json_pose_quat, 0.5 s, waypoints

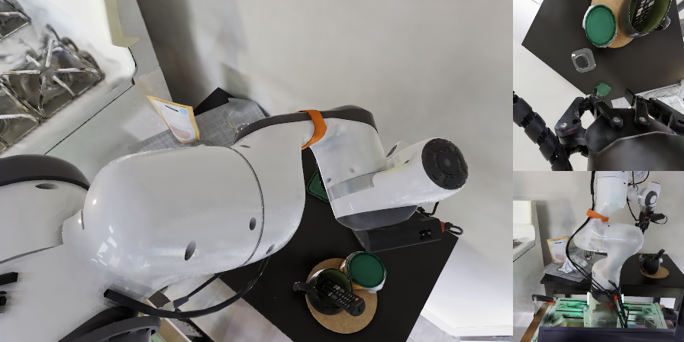R 584 -204 211, 14 17 -98, -75 66 1, 63. Camera 232 -205 912, 35 29 -89, 64 -77 -1
{"arm": {"position": [0.584, -0.204, 0.211], "rotation": [0.098, -0.411, 0.905, 0.049], "gripper": 0.063}}

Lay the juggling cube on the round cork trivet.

{"arm": {"position": [0.627, -0.252, 0.160], "rotation": [0.113, -0.535, 0.831, 0.101]}}
